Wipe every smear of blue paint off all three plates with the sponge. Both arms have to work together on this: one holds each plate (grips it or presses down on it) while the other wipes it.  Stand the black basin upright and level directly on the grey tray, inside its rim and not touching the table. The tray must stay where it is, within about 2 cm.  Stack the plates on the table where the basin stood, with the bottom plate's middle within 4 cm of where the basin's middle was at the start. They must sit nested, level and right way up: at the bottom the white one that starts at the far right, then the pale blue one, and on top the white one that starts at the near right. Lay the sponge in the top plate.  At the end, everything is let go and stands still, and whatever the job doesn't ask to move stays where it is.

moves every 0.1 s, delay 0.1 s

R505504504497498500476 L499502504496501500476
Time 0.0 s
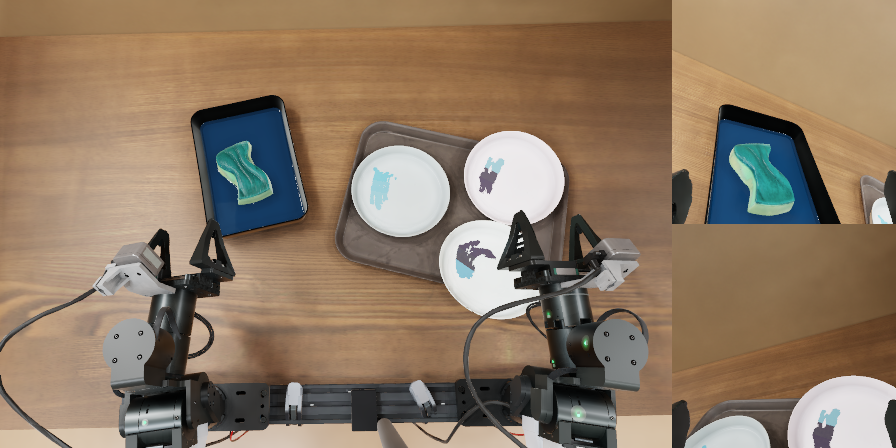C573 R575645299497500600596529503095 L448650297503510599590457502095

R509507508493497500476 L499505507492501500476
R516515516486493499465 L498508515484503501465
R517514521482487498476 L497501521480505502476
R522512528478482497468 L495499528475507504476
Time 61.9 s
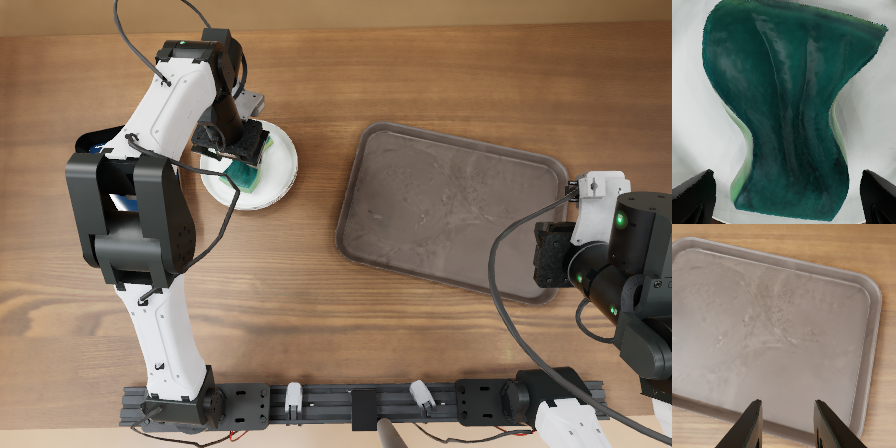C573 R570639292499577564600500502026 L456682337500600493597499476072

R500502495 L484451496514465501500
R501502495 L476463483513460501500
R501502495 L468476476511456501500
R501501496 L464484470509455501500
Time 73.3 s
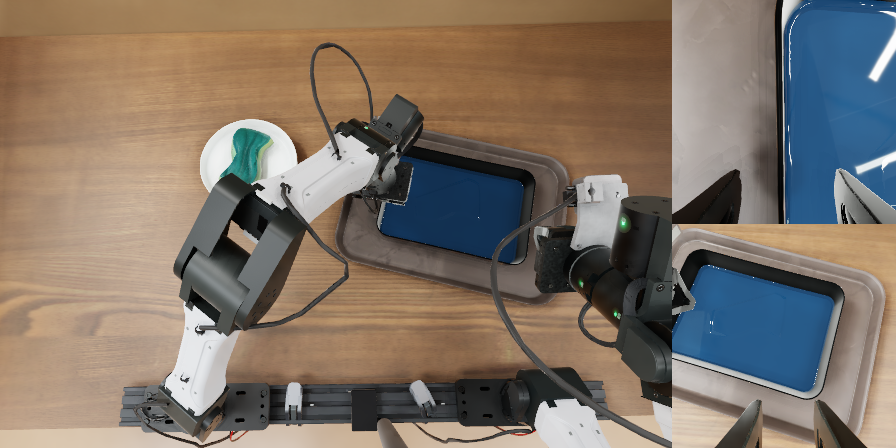C573 R570639291497578563600500505026 L525693326524596513595480475047

L504472508504500498500
L507461512505500496500
L508444514506500496500
L508431513505500496500
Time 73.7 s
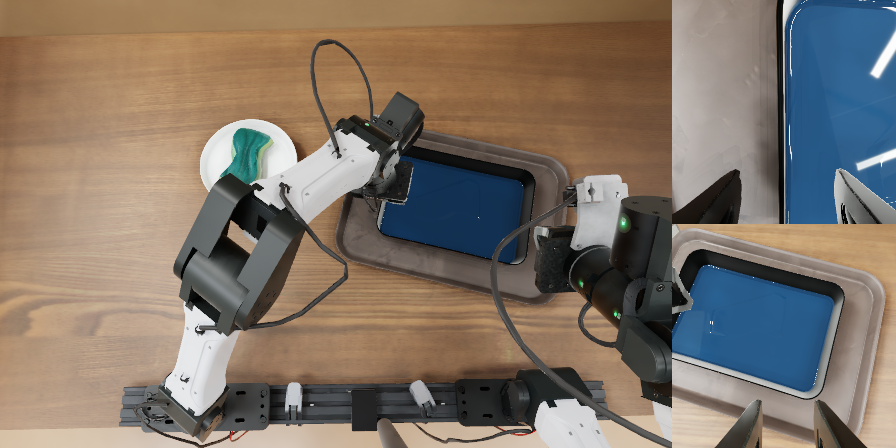C573 R570639291497578563600500505026 L525691326523597512595481476047

L499424499506500496500
L492422486506500495500
L480434468505500496500
L473451454503500498500
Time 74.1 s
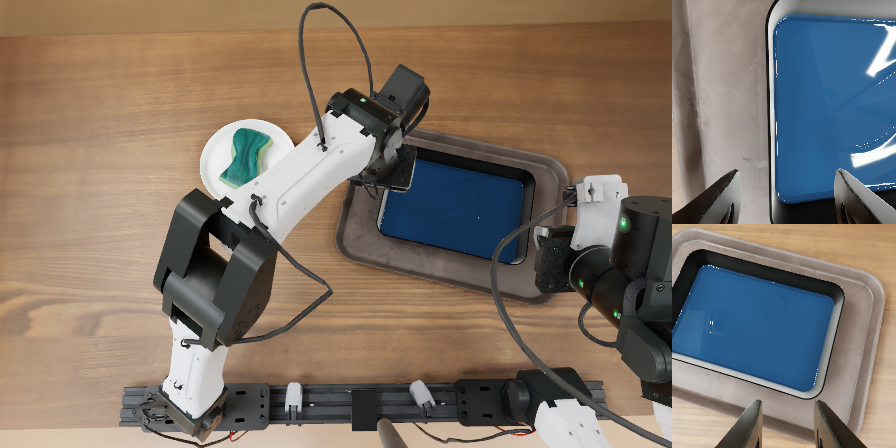C573 R570639291497578563600500505026 L523672324524596513595480475047

L470470450
L474478454
L482483464
L488485471
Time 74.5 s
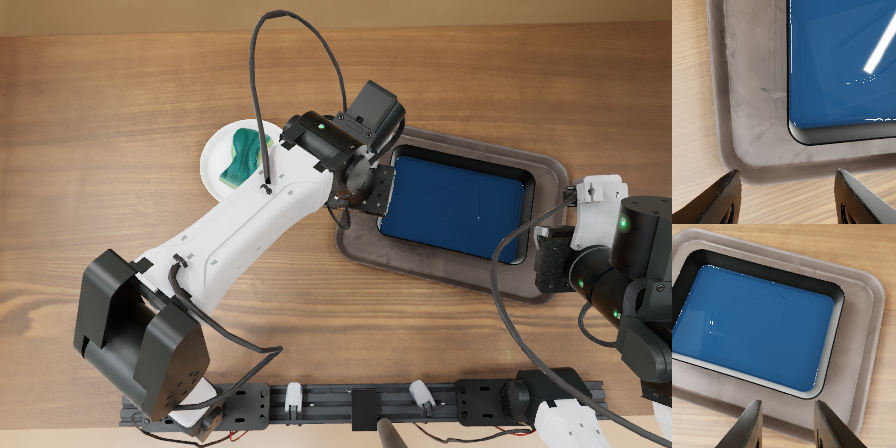C573 R570639291497578563600500505026 L513662310524596514595480475047

L494489482
L497492488
L499494492
L500494493
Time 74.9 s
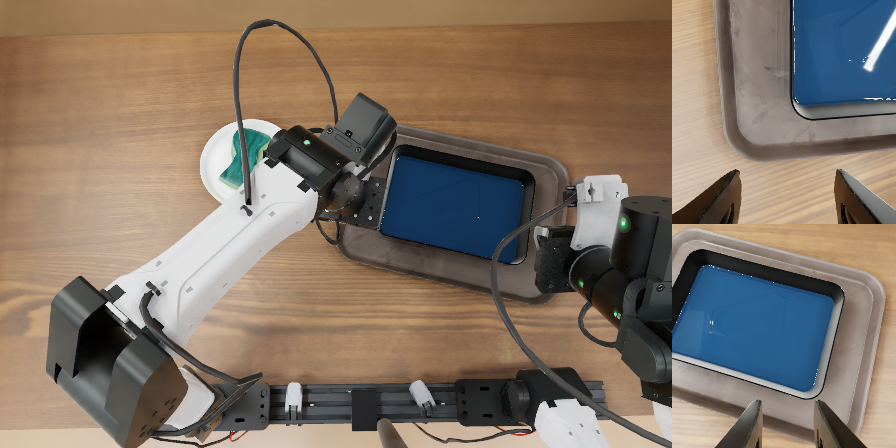C573 R570639291497578563600500505026 L511661306525596514594480474047

L500493493
L500493493
L500493495
L499496498
